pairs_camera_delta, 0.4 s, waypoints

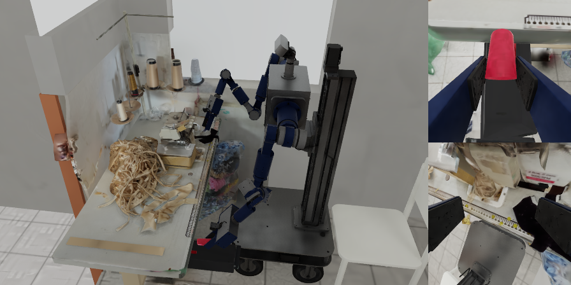R -44 -91 2105, -35 92 15, -20 -23 95, 85. L -22 405 1528, -59 62 52, 13 -56 82, 32. Camera 1232, 0 -83 -56

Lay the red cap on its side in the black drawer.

R: position x=-40 y=-45 z=+120 rotation rx=+15.8 ry=-2.8 rz=+4.1 grip=+1 | L: rotation rx=+0.0 ry=+0.0 rz=+0.1 grip=-32
